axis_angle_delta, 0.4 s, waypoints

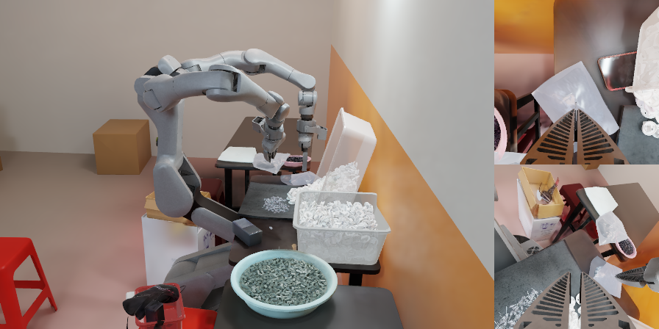R 397 89 172, -8 61 -79, 57 68 46, 17. L 548 294 55, -1 0 -100, 1 -100 0, 1. Camera 492 -1764 819, -10 93 -34, 99 10 0

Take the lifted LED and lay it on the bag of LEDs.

right position: 0.0 0.0 0.0; rotation: -0.35 0.93 -0.10 0.1; gripper: 1.8
left position: 0.0 0.1 -0.9; rotation: 0.59 -0.72 -0.37 0.3; gripper: 0.0
